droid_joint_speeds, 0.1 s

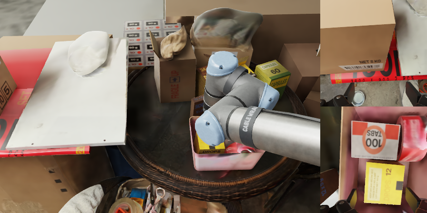R joints -46 -116 -92 -60 86 127, 567 -147 119, 7 -3 -100, -99 -12 -6, 85. L joints -44 -52 -110 -85 71 41, 371 546 452, 49 4 -87, 2 -100 -3, 88. Camera -4 7 848, 69 2 -73, 1 -100 -2

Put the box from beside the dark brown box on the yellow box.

[0.15, 0.07, -0.20, 0.42, -0.52, -0.87, 0.03, 0.00, 0.00, 0.00, 0.00, 0.00, 0.00, 0.00]
